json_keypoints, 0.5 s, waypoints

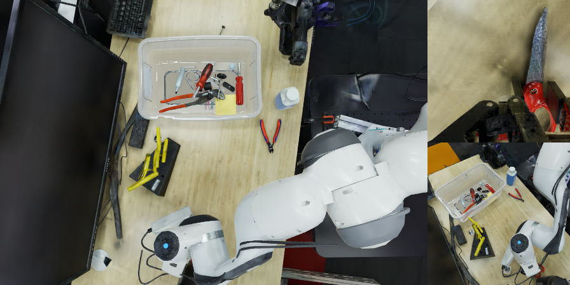R 623 312 15, -12 28 -95, -92 -40 0, 27. Camera 544 3 1029, 0 -5 -100, -100 2 -1
{"arm": {"points": [637.1, 277.9, 129.1, 644.3, 320.9, 14.9, 600.9, 302.2, 14.8]}}

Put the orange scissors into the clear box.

{"arm": {"points": [627.0, 241.1, 231.6, 621.3, 278.6, 117.3, 602.6, 270.6, 117.4]}}
